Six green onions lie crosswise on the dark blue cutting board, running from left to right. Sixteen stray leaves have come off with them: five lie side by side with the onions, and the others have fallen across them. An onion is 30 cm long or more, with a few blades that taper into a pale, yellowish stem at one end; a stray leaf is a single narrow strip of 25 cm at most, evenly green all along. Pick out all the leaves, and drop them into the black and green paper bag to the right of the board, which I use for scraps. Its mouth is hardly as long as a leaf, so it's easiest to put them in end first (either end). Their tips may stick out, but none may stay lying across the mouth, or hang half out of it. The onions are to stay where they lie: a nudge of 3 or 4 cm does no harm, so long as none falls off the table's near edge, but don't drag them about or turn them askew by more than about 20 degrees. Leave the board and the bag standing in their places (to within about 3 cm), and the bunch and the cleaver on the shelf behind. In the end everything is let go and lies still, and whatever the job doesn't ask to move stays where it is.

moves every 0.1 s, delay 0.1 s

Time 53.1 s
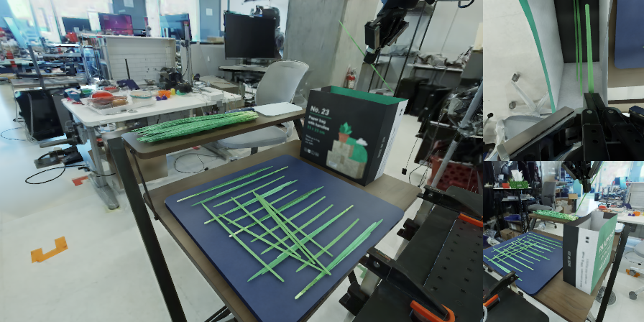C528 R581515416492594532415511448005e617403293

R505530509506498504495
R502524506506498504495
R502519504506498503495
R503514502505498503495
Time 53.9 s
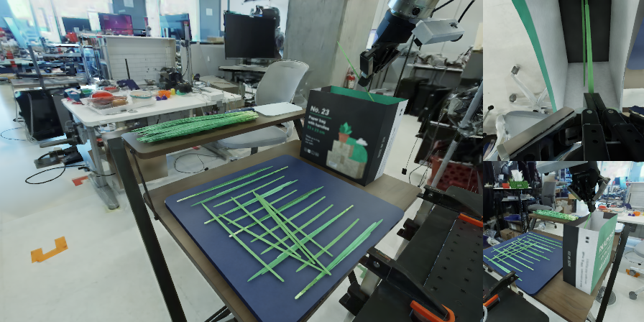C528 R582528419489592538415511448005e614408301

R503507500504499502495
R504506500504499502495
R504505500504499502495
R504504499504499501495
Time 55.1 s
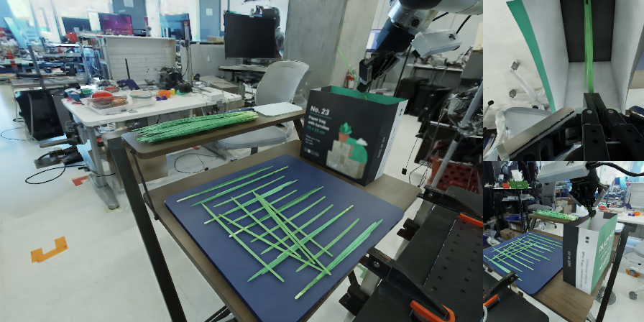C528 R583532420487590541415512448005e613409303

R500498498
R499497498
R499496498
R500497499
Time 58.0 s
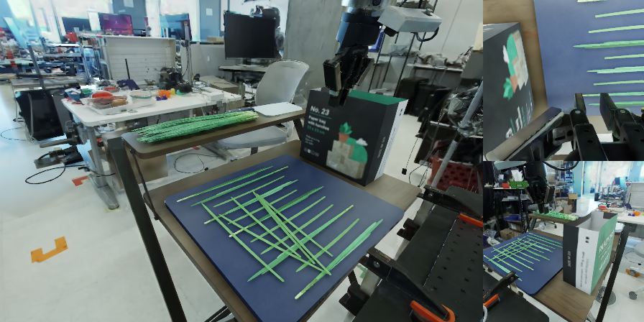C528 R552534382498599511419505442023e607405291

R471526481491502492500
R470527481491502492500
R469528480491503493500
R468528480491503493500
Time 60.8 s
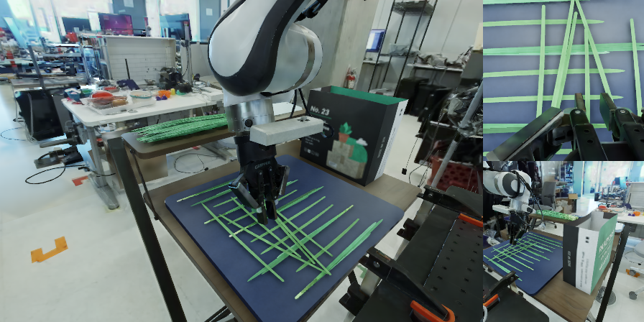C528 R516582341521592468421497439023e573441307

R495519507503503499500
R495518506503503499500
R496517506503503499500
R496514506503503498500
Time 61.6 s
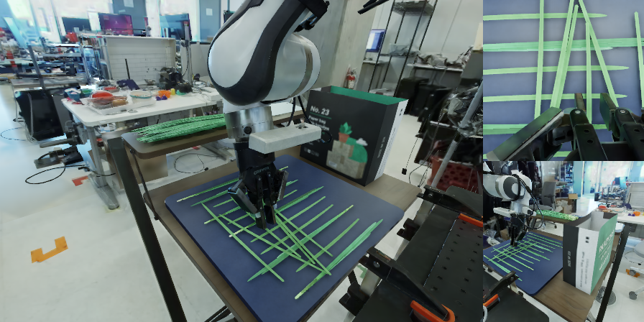C528 R515585342521593469421497439023e572443308

R498510505502502498500
R499507504
R499504503
R500501503
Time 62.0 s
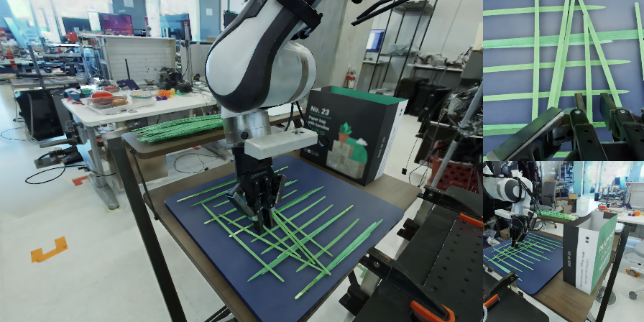C528 R514588342521593469419499441023e571445308

R502498503
R503498502
R503498502
R503498501
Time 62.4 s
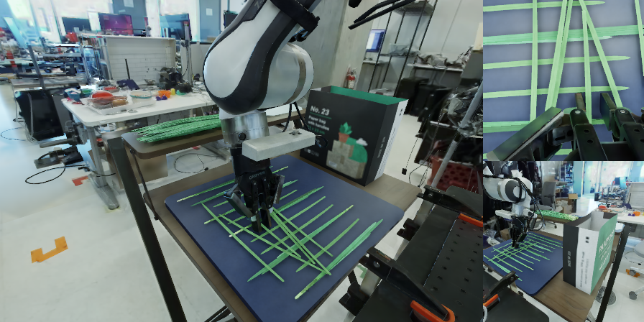C528 R514588343521593470419499441023e570446308

R503498500
R502498499
R502498499
R502498499
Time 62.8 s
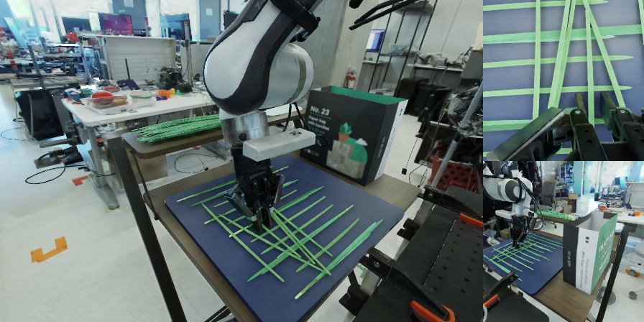C528 R514588343522593470419500441023e570446308

R502498499
R502498499500500500477
R501497499500500500477
R501498498500500500481
R501498498500500500491
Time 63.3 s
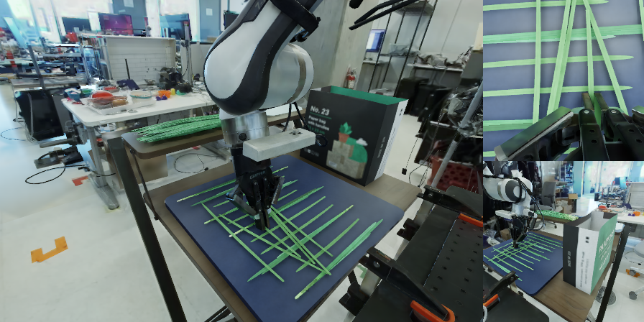C528 R514588343522593470420500441007e570446308

R502493499500500500495
R502489499500500500495
R505476502500500500495
R508464506
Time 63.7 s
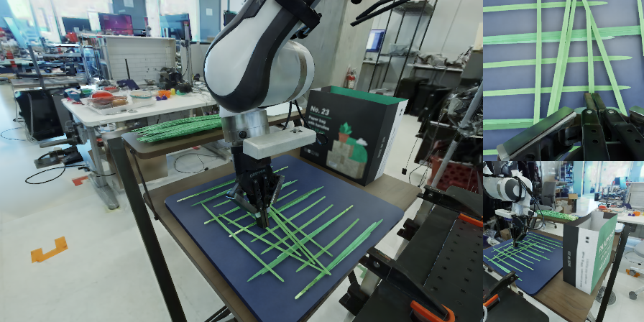C528 R514587343522593471420500441005e571444308

R516448513503501502495
R523436520506501503495
R531430525508500504495
R536428527509500505495
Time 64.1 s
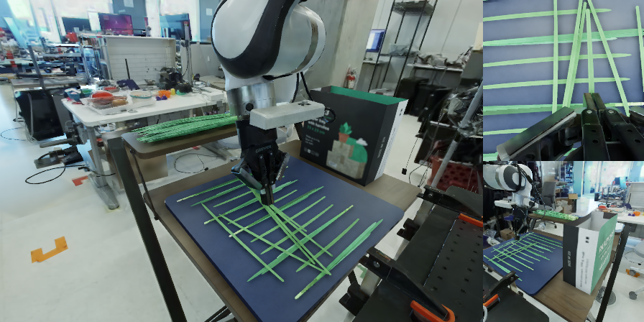C528 R517573349521595475419502441005e575435305

R538432529510500507495
R538437530510500508495
R537444530511499508495
R536448531511498508495
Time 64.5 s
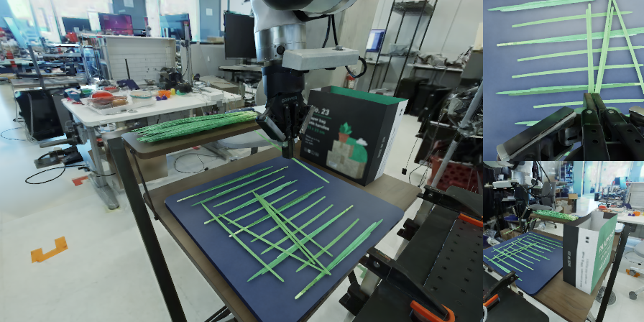C528 R527552359516597484418505443005e586420300

R535452531511497508495
R534454532511497508495
R533457533511497508495
R533458534512497508495
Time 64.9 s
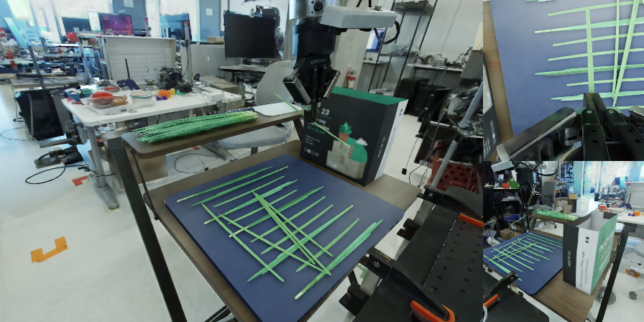C528 R537537370511599495417506445005e597410295

R533461534512497508495
R532463534511497507495
R532466535511497507495
R531468536511497506495
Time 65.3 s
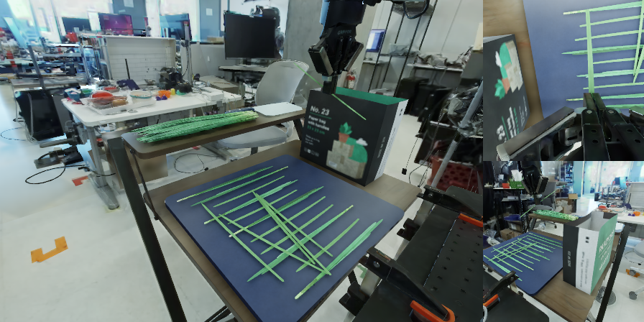C528 R547525380505600507416508446005e607404290

R531472536511497506495
R530475536510497506495
R521483527508497505495
R522485528508497504495
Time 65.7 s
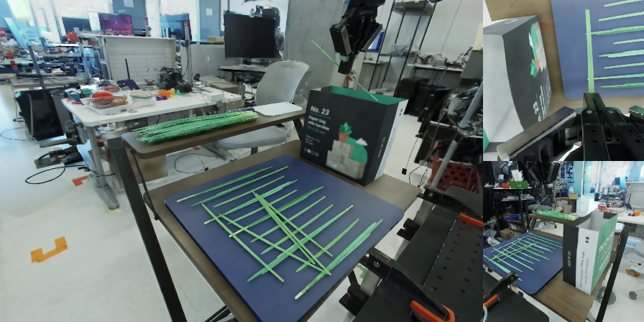C528 R557516390500599516416508447005e613402287

R522487531508497504495
R517490525507496503495
R521492529507497503495
R524493532508497504495
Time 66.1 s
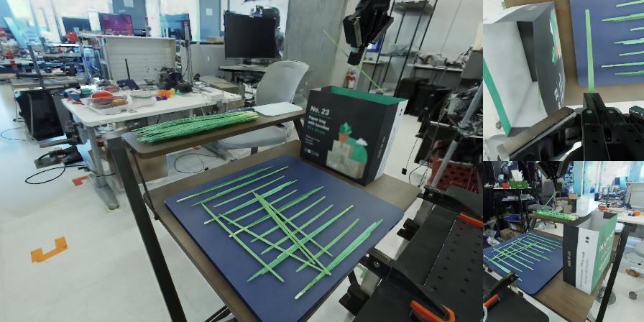C528 R563513397497598522415509448005e616401287

R527497537508497504495
R531502540508497504495
R529511539508497505495
R526520539508498505495
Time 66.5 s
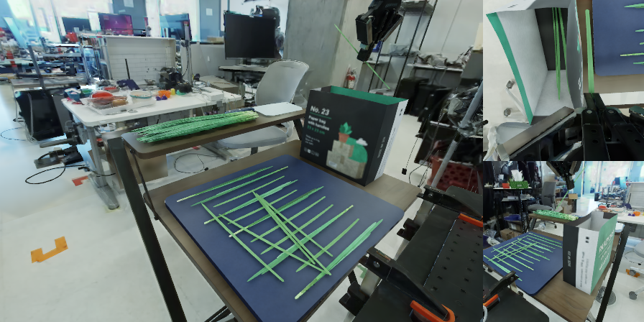C528 R572511406494596529415511448005e617401288

R521531537508498505495
R517536533507498504495
R511532527506498503495
R506529523506498502495
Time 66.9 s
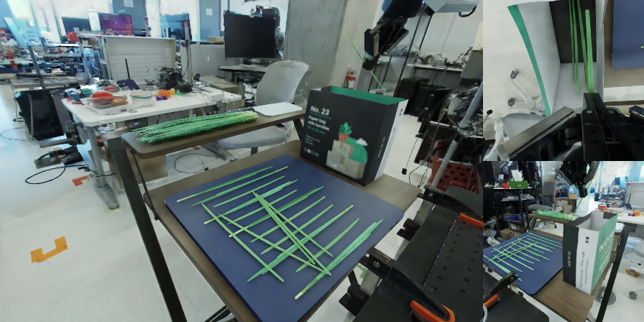C528 R580518413490593534415510449005e617403292

R502524520505498502495
R501521517505498502495
R501518516504498502495
R502516514504498502495
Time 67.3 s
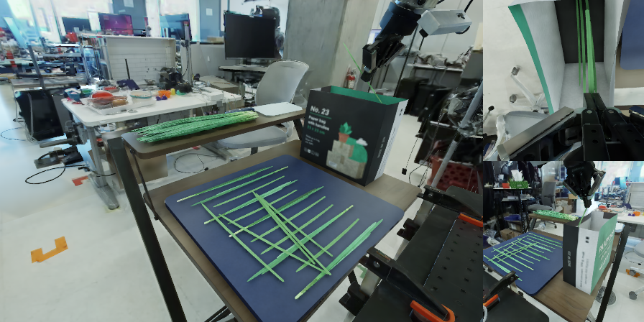C528 R582525416489592537415511449005e615405297

R502514514504498501495
R502513513503498501495
R501513512503498501495
R500511512503498501495
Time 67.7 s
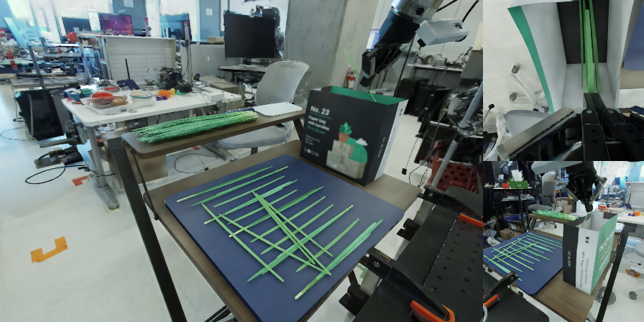C528 R583528417489592539415511449005e614407299

R500510512503498501495
R500510511503499501495
R500509511503499501495
R500507511503499501495
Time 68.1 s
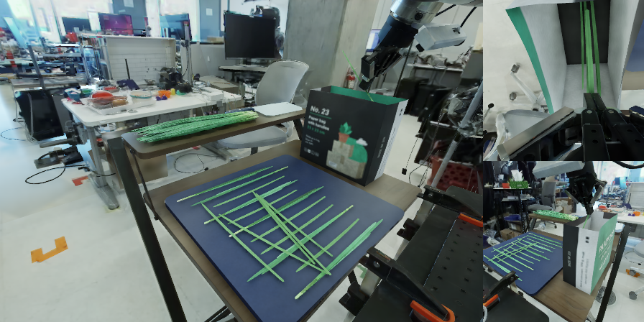C528 R583530418488591539415511449005e614407301

R500506510503498501495
R500505510502498501495
R500504509
R501504509
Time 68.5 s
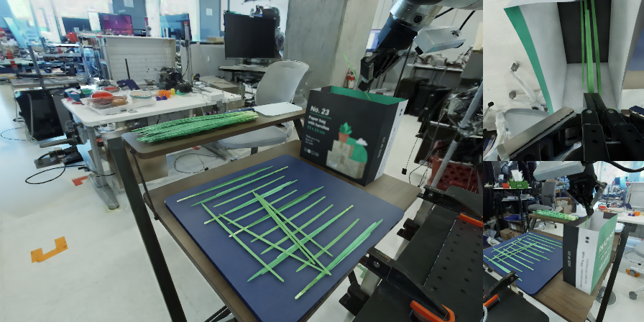C528 R583530418488591540415511448005e614408301

R500503508
R498501507
R498500505
R498499503
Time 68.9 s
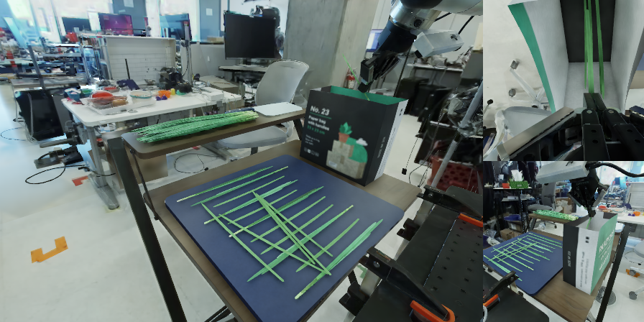C528 R583532420487590541416511448005e614409303

hold
hold
hold
R501500498
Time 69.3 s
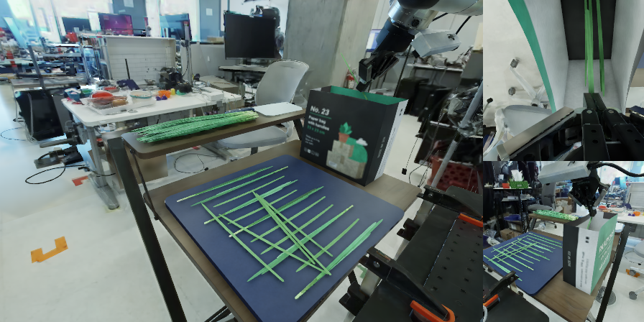C528 R583531421487590541416512448005e613409303

R501500498
R501500498
R500500498
R500500498
R500500498
R500500498
R500499498500500500518
R500498498500500500518
R496491493499500499517
R493484488498499499507
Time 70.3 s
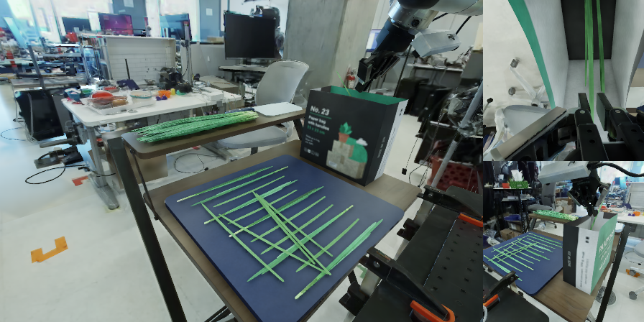C528 R582531421487590541416512447023e613409303

R485480478496499497500
R480478469495498496500
R476483461493498496500
R474489456493498495500
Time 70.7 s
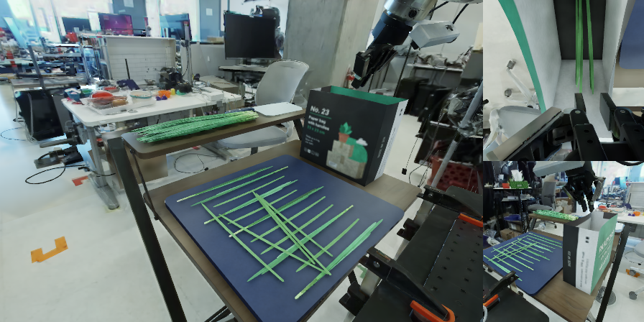C528 R577528417488592538417512445023e613407300

R476497453492499494500
R477501453492499494500
R478505454492499494500
R479507456492498493500
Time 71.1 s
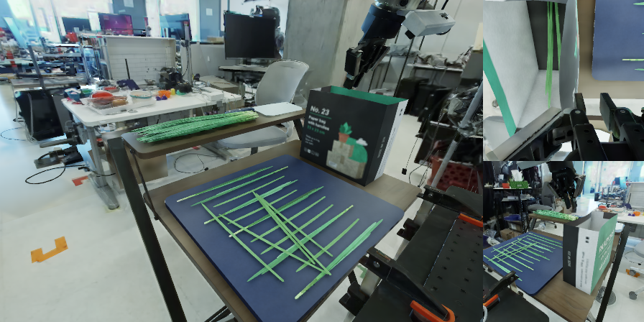C528 R568528405490595530420511441023e611405295

R479509457492498493500
R479510458492498493500
R479511459492498493500
R478512459492498492500
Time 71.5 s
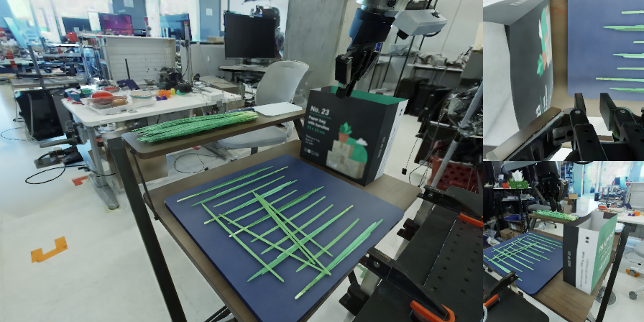C528 R558532391495598521423509437023e609404292

R478514461492498492500
R477516463493497492500
R477518465493497492500
R476520468493497491500
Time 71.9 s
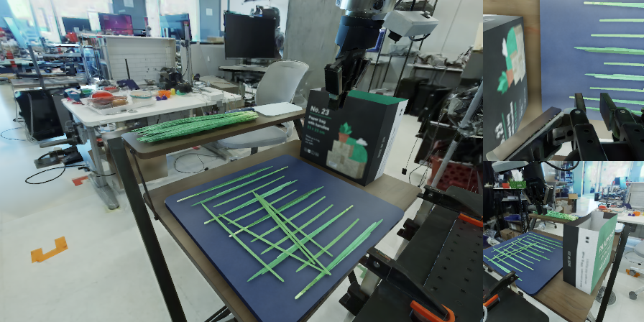C528 R552536380499599513426508433023e607405291

R476521470492498491500
R475522471492498490500
R474523472492498491500
R473524472493498491500
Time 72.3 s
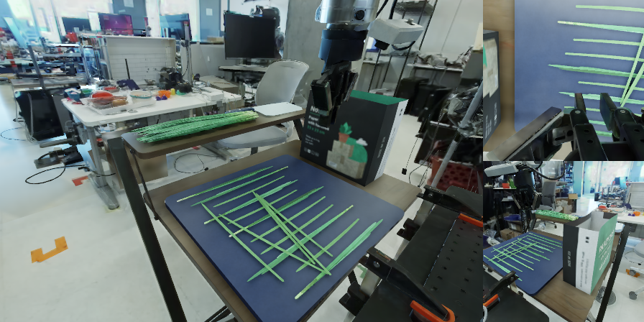C528 R543542367507600503431506428023e601407292

R473525472493498491500
R473526472492498492500
R473526472492499492500
R472527472492499492500
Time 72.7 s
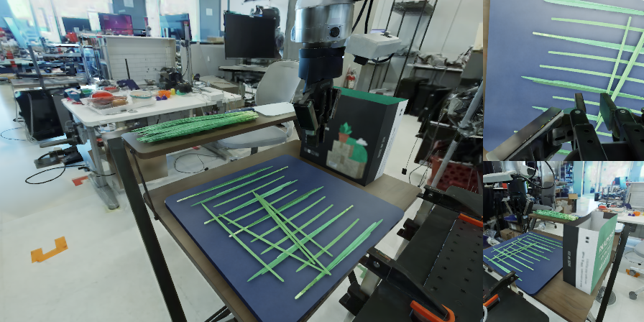C528 R536549357513599495435505424023e594411294

R472527473493499492500
R472528473493499492500
R472529473493499492500
R473530473493500493500
